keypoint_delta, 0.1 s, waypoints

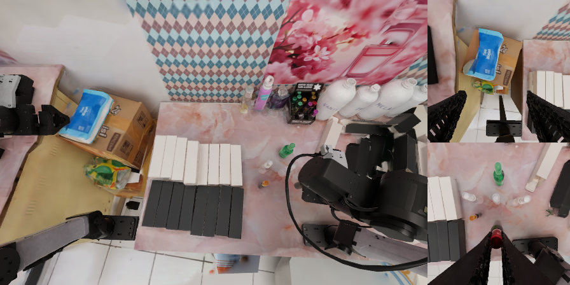R 251 496 71, 3 95 32, 99 1 -14, 15. L -441 391 221, 1 87 49, 100 0 -2, 94. Camera 705, -2 93 36, 100 2 0

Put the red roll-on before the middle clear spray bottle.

R488551497521500498490499500 L500500500501499500501500500
